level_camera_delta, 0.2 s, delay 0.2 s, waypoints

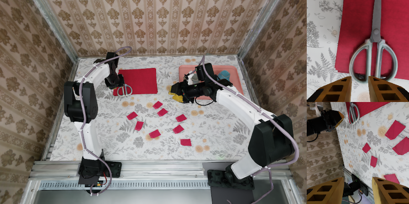R 75 661 416, -81 57 17, 55 82 -14, 34. L -227 785 558, 0 98 22, 97 -6 23, 18. Camera 851, -2 87 50, 100 2 0

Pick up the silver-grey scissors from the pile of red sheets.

R504501505501503498501 L490514494493500506501
